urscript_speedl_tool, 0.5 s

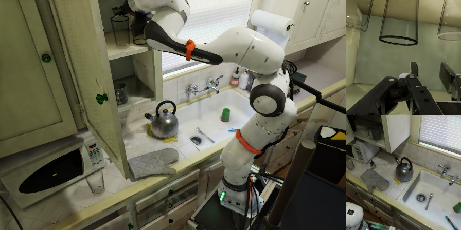R -202 249 994, -53 41 75, -79 9 -61, 35. Camera 1105, 0 61 79, 100 0 0

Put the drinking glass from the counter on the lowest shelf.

speedl(in_tool([0.144, 0.017, 0.053, 0.17, 0.02, -0.10]), a=5)
rq_move(158)
